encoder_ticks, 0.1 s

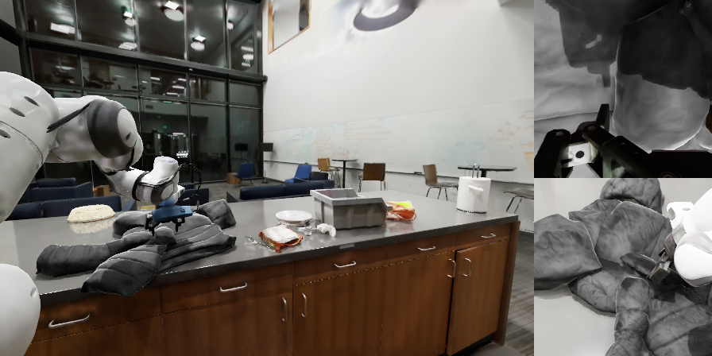R joints 35 44 -3 -82 22 147 -42, 672 463 71, 21 34 -92, -86 52 0, 84. Camera 14 -335 421, 89 43 -13, 44 -90 0
2448,2554,2016,1118,2304,3716,1565,84

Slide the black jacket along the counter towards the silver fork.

2446,2583,2022,1147,2311,3727,1565,84
